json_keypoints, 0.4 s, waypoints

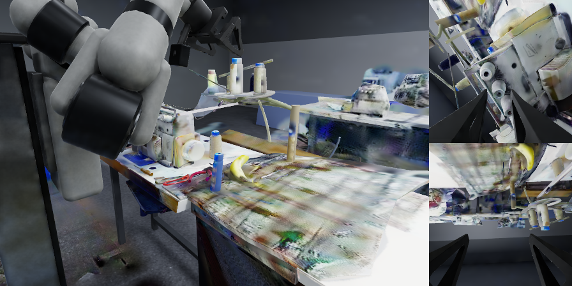R 275 -252 416, 78 2 -62, 0 100 4, 89. L 333 196 198, 86 -17 -48, -34 50 -80, 34. Camera -171 -732 388, 63 73 -28, 76 -65 0
{"right": {"points": [180.7, -254.3, 490.8, 274.7, -306.0, 414.2, 274.7, -197.2, 418.2]}, "left": {"points": [230.1, 217.0, 255.8, 324.1, 209.7, 176.8, 342.6, 182.8, 219.7]}}

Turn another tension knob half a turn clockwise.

{"left": {"points": [239.3, 216.1, 254.9, 333.8, 207.8, 177.4, 350.8, 183.8, 215.8]}}
